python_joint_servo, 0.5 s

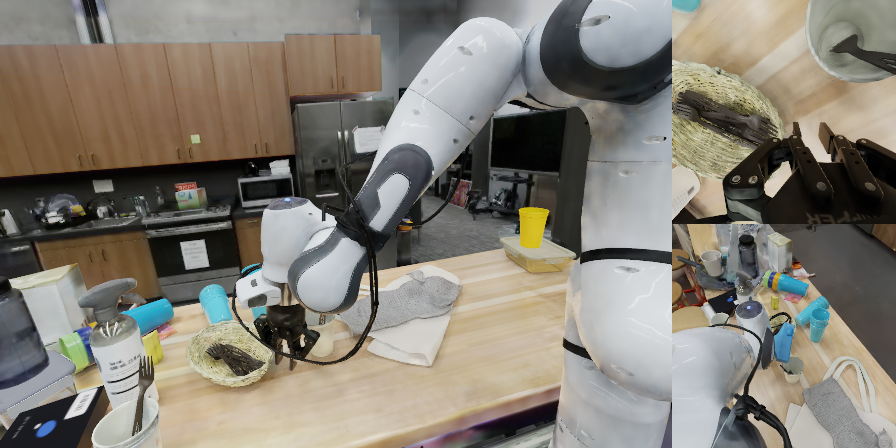R joints 41 1 14 -140 -8 151 -80, 429 -304 47, 11 -14 -98, -78 60 -18, 31. Camera 444 220 470, -26 -93 -27, -95 29 -8
arm.servo_j([0.724, 0.012, 0.239, -2.445, -0.144, 2.630, -1.397])
arm.gripper.move(0.031)

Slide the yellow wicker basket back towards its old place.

arm.servo_j([0.723, 0.067, 0.237, -2.381, -0.172, 2.598, -1.382])
arm.gripper.move(0.030)
